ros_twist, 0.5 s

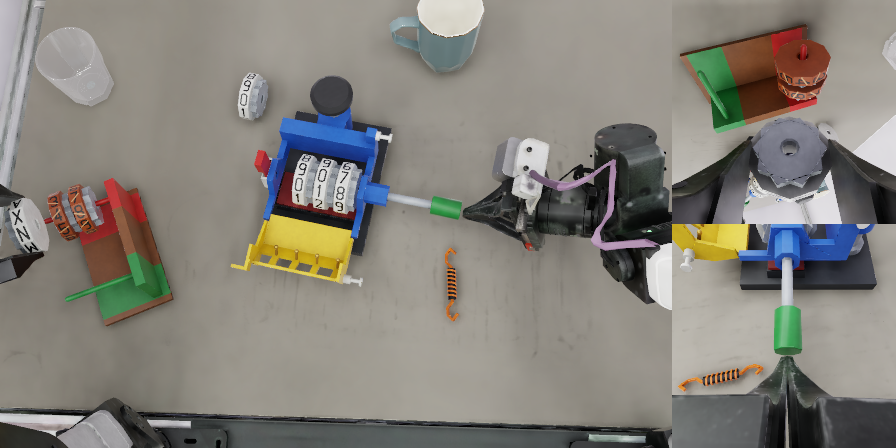R 291 -91 86, 21 92 -34, 98 -22 1, 0. L 237 421 177, 30 3 -95, 89 34 30, 62. Camera 14 6 891, 31 8 -95, 3 -100 -7

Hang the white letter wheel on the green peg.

right_twist: {linear: {x: 0.000, y: 0.000, z: 0.000}, angular: {x: 0.00, y: 0.00, z: 0.00}}
right_gripper: {position: 0.000}
left_twist: {linear: {x: -0.029, y: 0.035, z: -0.074}, angular: {x: 0.00, y: 0.00, z: 0.09}}
left_gripper: {position: 0.051}
